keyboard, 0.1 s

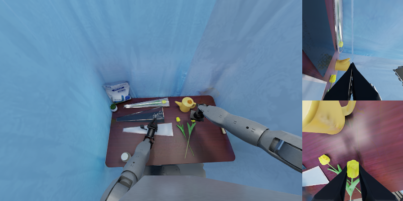R 352 898 354, 2 99 10, 95 1 -30, 28. L 30 901 352, 30 -9 95, -23 -97 -2, 0. Base. Head 0 60. Camera 982, 0 86 51, 100 1 0

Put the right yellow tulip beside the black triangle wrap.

R> d1 r3 w2 e4 j1 x6 L> x1
